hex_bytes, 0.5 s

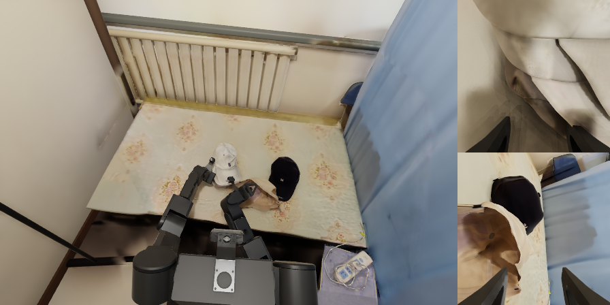R 145 1030 584, 74 24 62, 38 -92 -10, 49. L -92 1179 735, 21 90 37, 88 0 -48, 49. Camera 1204, 2 79 62, 100 -2 0

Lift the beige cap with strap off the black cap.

8637648157347A26DF7F9800800800800800800815
